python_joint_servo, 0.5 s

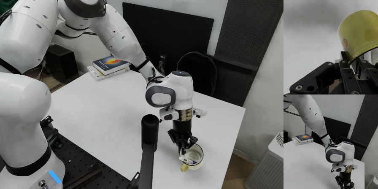R joints 20 60 -46 -120 54 149 127, 414 -332 127, -17 -23 -96, -14 -96 25, 10. Camera -97 -462 809, 66 44 -60, 55 -83 0
arm.servo_j([0.357, 1.040, -0.801, -2.100, 0.948, 2.608, 2.213])
arm.gripper.move(0.010)

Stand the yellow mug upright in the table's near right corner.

arm.servo_j([0.491, 1.340, -0.900, -2.022, 0.691, 2.480, 2.344])
arm.gripper.move(0.000)
